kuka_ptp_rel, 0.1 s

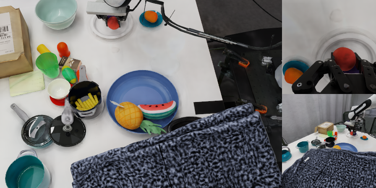R joints -11 46 -15 -85 11 128 73, 657 -281 54, -2 -1 -100, 98 -20 -2, 46. Camera 606 569 943, -3 -50 -86, -100 8 -1

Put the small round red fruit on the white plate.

PTP_REL {A1 -0.08, A2 0.41, A3 0.00, A4 0.17, A5 0.12, A6 0.23, A7 -0.13}
GRIP(6.1)
